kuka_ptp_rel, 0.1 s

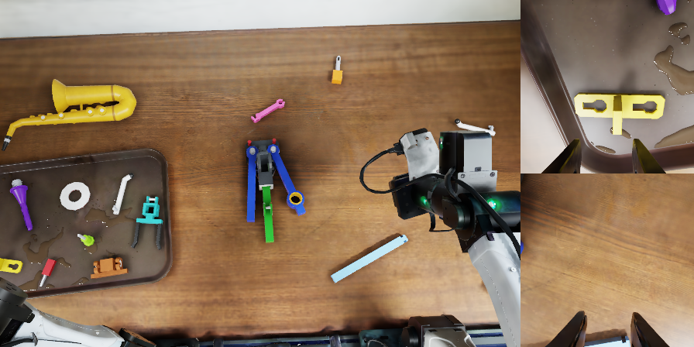R joints 0 63 51 -49 -7 -11, 272 -225 173, 47 13 -87, 26 -97 0, 28. L joints 59 111 81 -57 2 69, 194 563 74, 5 3 -100, -16 -99 -4, 31. Camera 27 35 890, 36 -1 -93, -4 -100 0

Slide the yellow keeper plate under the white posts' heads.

L: PTP_REL {A1 0.11, A2 0.36, A3 -0.86, A4 1.46, A5 0.26, A6 0.05}
L: GRIP(31.5)
